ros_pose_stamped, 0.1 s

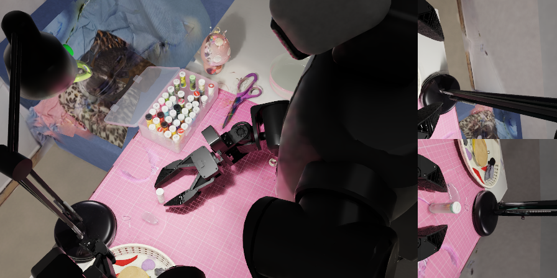R 341 79 29, 55 76 -34, 81 -58 0, 54. L 379 345 235, 79 -19 -58, -25 -97 -1, 92. Camera 59 382 964, 23 -46 -86, -90 -44 0
right_pose: {position: {x: 0.3409, y: 0.0789, z: 0.0286}, orientation: {x: -0.729, y: -0.375, z: -0.510, w: 0.260}}
right_gripper: {position: 0.0536}
left_pose: {position: {x: 0.3791, y: 0.3445, z: 0.2353}, orientation: {x: 0.880, y: -0.113, z: 0.458, w: 0.052}}
left_gripper: {position: 0.0924}

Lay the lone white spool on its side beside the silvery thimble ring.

right_pose: {position: {x: 0.3413, y: 0.0795, z: 0.0298}, orientation: {x: -0.729, y: -0.374, z: -0.512, w: 0.260}}
right_gripper: {position: 0.0489}
